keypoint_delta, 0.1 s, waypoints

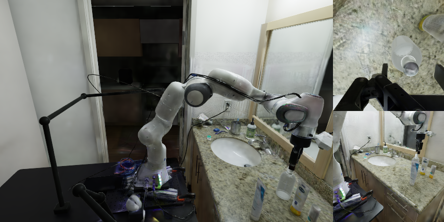R 609 516 693, 1 100 -1, -72 0 -69, 71. Camera 704, 0 33 95, 100 0 0

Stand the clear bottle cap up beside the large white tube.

R496446502493500501501499506
